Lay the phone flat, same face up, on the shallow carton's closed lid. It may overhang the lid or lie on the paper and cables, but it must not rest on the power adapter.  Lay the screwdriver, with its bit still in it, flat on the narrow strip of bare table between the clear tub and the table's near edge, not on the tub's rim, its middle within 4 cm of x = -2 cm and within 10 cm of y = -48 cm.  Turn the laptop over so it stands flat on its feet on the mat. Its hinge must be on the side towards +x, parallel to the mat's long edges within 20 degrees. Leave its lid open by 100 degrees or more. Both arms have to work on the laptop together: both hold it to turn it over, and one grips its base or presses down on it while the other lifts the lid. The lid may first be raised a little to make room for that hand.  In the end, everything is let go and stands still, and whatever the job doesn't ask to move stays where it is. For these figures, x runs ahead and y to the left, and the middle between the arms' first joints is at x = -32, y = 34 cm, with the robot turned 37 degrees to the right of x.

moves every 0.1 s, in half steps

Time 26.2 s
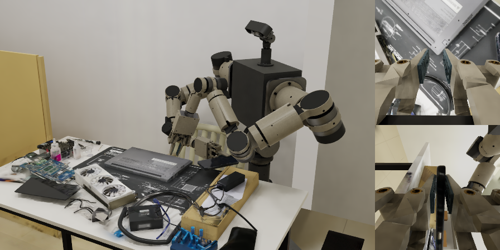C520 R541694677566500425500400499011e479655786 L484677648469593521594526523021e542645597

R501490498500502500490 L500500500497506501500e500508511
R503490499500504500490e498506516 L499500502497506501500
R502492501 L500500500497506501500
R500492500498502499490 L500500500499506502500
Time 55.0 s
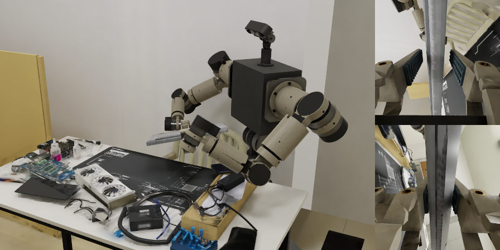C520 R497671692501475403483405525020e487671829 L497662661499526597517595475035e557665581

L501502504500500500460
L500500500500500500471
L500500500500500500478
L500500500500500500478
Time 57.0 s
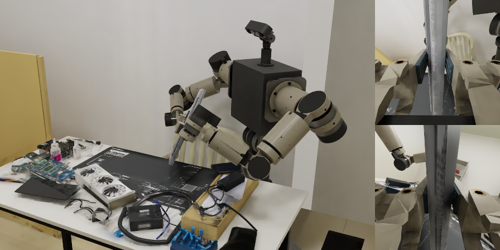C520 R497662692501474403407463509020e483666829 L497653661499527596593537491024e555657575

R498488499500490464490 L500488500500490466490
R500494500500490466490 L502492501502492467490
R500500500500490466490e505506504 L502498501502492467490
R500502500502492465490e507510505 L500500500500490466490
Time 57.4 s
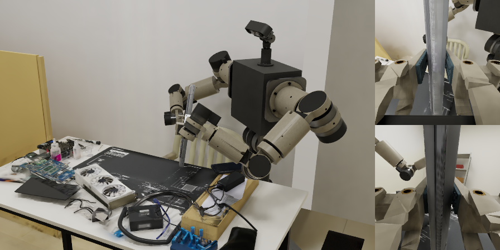C520 R497660692502474403401486502020e482665829 L497652661499526596599514497024e555655574

R499500502502492465490 L500500500500490464490
R500500500500490464490 L502500501500492464490
R498502499500490466490 L500498500500492466490
R498502499500490466490e506506502 L500498500502490467490
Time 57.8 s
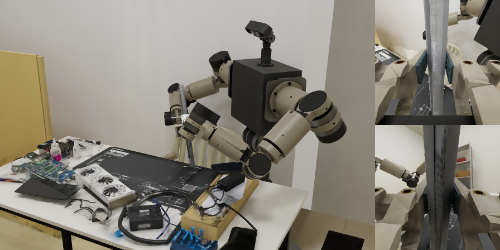C520 R497660692501474403401514495020e482663829 L497652661499527596599486505024e555653572

R500502500502490465490e507510505 L500500500502490467490
R500502500502492465490 L500500500500490466490
R500502500500492464490 L502498501500490466490
R500502500500490464490 L502498501500492464490
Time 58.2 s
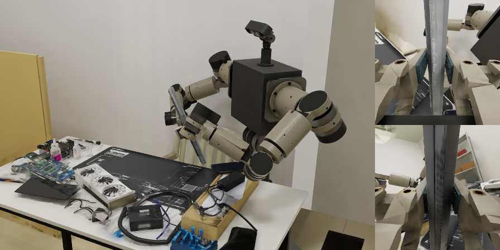C520 R497660692501474403411543487020e482665830 L497652661499526596589457513024e556652570

R500502500500490466490 L500500500500492466490
R500502500502490467490e503506503 L500500500500490466490
R500502500502490465490e507508505 L500500500502490467490
R498500499500492466490 L500498500502490467490
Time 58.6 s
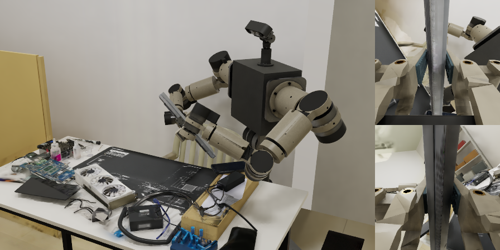C520 R497660692501474403427565482020e482664830 L497652661499526596574435519024e556650569

R498502499500492464490 L500498500500490466490
R500502500500490464490 L500500500500492464490
R500502500500490466490 L500500500500492464490
R500502500502490467490e505506504 L500498500500490466490
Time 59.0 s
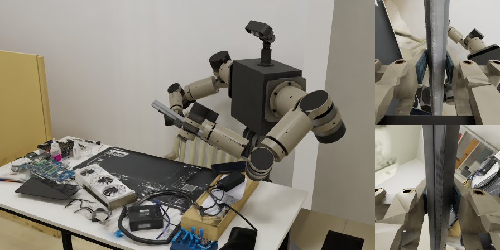C520 R497660692501474403449583477020e482664829 L497652661499526596552417523024e556647567

R500502500502490465490e507508505 L500500500500490466490
R500502500500492464490 L500500500500490466490
R500502500500492466490 L500500500502490467490
R500502500502490467490 L500500500502492467490
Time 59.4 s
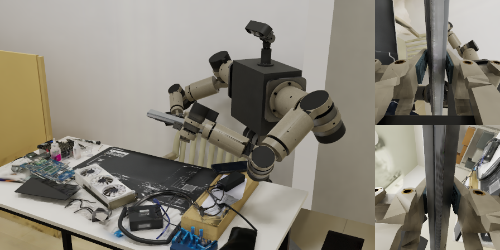C520 R497660692501474403474593475020e482664829 L497652661499526597526407526024e557645566

R500502500502490465490 L500500500500492464490
R500502500500490464490e505508504 L500498500500490466490
R500502500500490466490e508510503 L500498500500490466490
R500502500501496481490 L500500500501494481533e499504502
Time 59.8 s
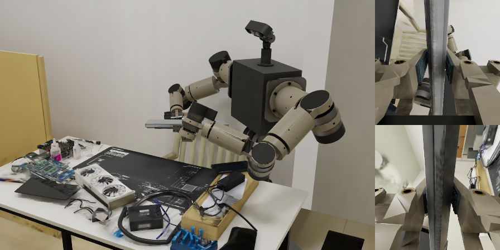C520 R497660692501474403499597474020e482664829 L497652661499526596501404526024e557643565

L500500500501498496533e501510504
L500498500500500500528
L500500500500500500510
hold
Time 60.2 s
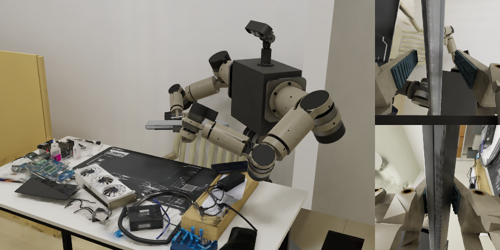C520 R497661692501474403500597474020e483665830 L497652661499526597500403526055e557644565

hold
hold
L500496489
L499494480
L500494477
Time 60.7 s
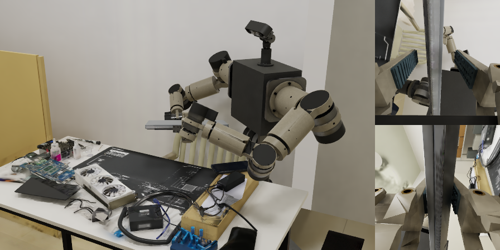C520 R497661692501474403500597474020e483665830 L497651658499526597499403526055e557643564

L500494477
Re511514506 L500494477
Re512516507 L500494477e501504503
L499490478e499504504
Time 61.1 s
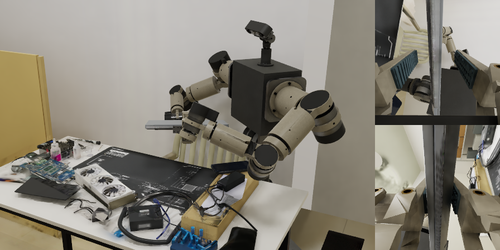C520 R497660692501474403500597474020e484666830 L497650654499526597500403526055e558643563

L499488485
L499488485
L500490489
L499490491
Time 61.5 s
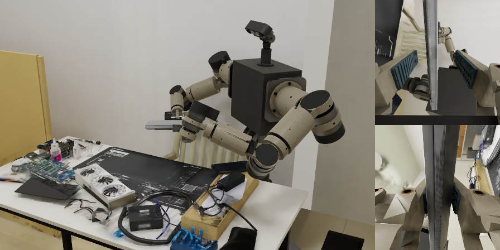C520 R497660692501474403500597474020e484667830 L497647650499526597500403526055e558642563

Re511514504 L499490491
Re511514504 L500488494e495504507
L499490496e495506509
L499490496
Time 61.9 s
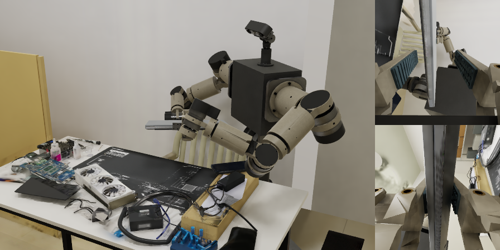C520 R497661692501474403501597474020e485668831 L497645649499526597500403526055e558642563

L499492496
L499492496
L499494496
L501494496
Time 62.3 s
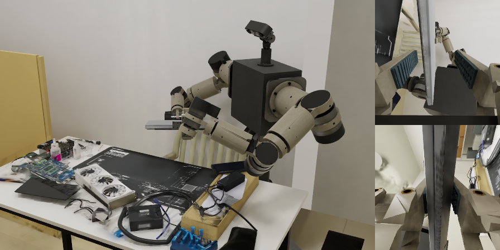C520 R497660692501474403500597474020e485668831 L497643648499526597500403526055e558641563

L501494498e495508509
Re509510503 L499496497e494510511
Re509512503 L501496498
L501496498
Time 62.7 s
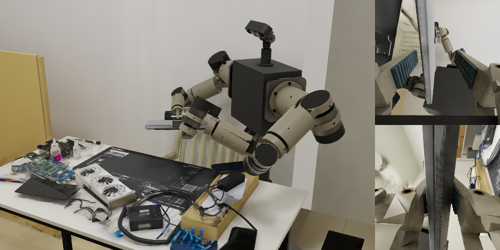C520 R497660692501474403500597474020e486669831 L497642648499526597500403526055e558642564

L499496497
L499496497
L501496498
L501496498
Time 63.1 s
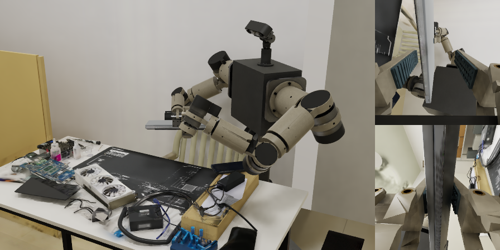C520 R497661692501474403500597474020e486670831 L497642647499526597500403526055e557642564

L501496498e494508511
L499496497e493508512
L499494497
L501496498
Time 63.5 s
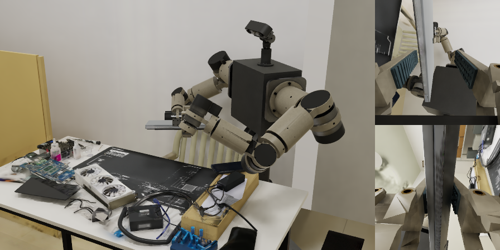C520 R497661692501474403500597474020e486670831 L497641647499526597500403526055e557643565

hold
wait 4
R503500499e496498499
R513502500499498497490e494494493
R523504502496496492490e491492490
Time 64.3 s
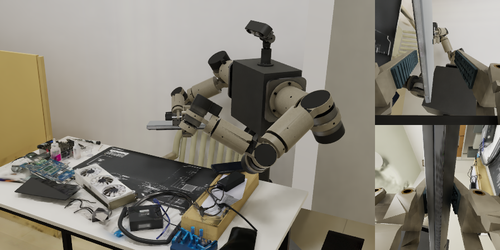C520 R499661692501473404503596474020e486669830 L497641646499526597500403526055e557643565

R523510502495496490490e487490483
R516520502498500489490e484486479
R504532506500506487490e483484477
R488546510505512487490e481484476
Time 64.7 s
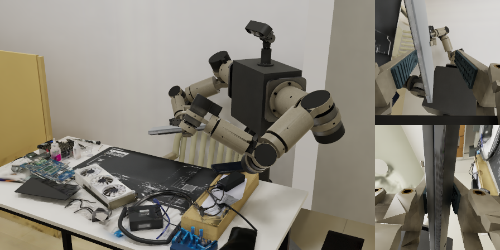C520 R500666693496472404511595472020e482666826 L497641646499526597500403526055e557643565

R469562514509518488490e482484474
R450576520514526492490e482484474
R438592529520530499490e484484475
R428596540525532503490e485484477
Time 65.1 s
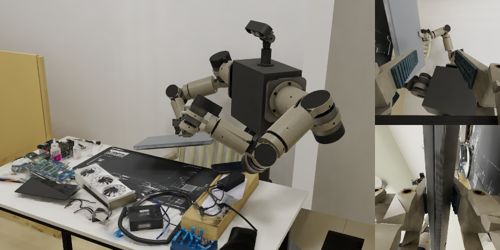C520 R489683699475483405511597480020e479663821 L497641646499526597500403526055e557643565

R425594549526534505490e485484482
R427588554526532510490e489488483
R438574552524526509490e490488488
R452552544520520509490e493490491
